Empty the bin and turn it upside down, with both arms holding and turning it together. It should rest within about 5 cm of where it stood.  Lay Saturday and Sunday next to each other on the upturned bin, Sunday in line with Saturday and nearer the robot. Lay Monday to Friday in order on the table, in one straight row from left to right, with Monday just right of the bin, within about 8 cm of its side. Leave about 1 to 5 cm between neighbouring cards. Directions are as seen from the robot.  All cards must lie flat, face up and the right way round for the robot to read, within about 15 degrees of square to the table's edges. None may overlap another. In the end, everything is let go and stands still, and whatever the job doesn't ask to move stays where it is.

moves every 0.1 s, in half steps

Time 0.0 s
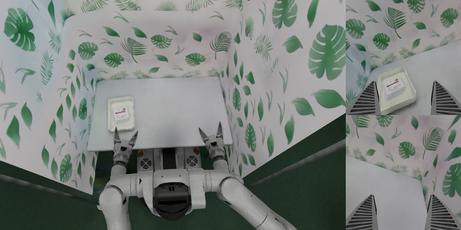C562 R558785385492531595594471518119e602738234 L428788382496536593595530493118e439753216

L500500502e498502502
L499502510501498496500e493512507
L496504521505494489500e484524514
L496506531506492485500e475534523
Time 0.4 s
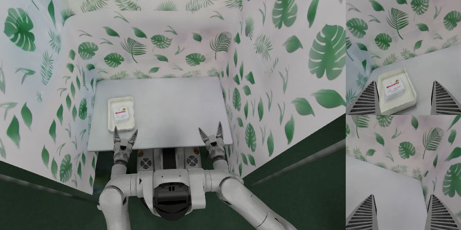C562 R558785385492531595594471518119e602738234 L427789384495534594597525496118e437756218

L497510541508492481500e466544532
L496516549507490479500e461552543
L493526555505488479500e454558552
L493534561501488478500e449560563
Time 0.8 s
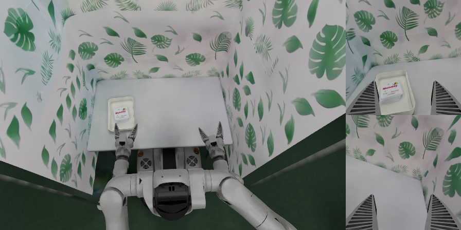C562 R558785385492531595594471518119e602738234 L425793394492531595599509506118e429766227

L494540565499490478500e445560573
L494546567496490480500e441556580
L490552568492490483500e440552588
L490556568490492485500e439544594
